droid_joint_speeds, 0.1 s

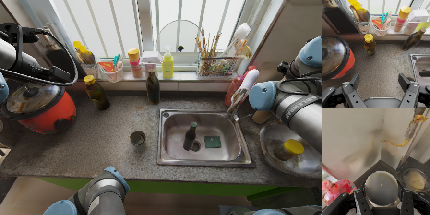R joints -84 -78 -119 -40 56 42, 519 -541 330, 50 -53 -68, -72 -69 1, 66. L joints -45 -55 -110 -84 71 40, 381 375 414, 49 -1 -87, 1 -100 2, 88. Camera 21 -3 747, 61 4 -79, 4 -100 -2

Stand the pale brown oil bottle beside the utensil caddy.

[0.09, 0.17, 0.42, -0.66, -0.05, 0.10, 0.71, 0.00, 0.00, 0.00, 0.00, 0.00, 0.00, 0.00]
